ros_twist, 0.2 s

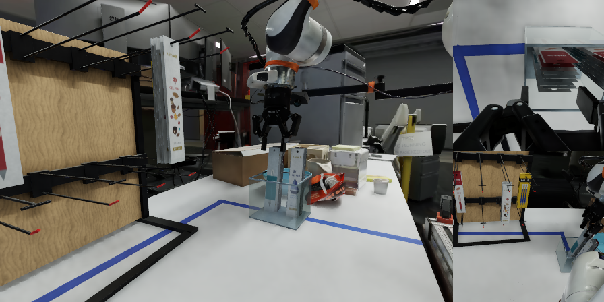R 431 -214 185, 1 19 -98, -100 6 0, 53. Camera 191 398 267, 54 -83 -13, -84 -54 -2

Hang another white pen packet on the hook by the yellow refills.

twist: {linear: {x: -0.001, y: 0.000, z: 0.001}, angular: {x: -0.01, y: 0.00, z: 0.01}}
gripper: {position: 0.049}
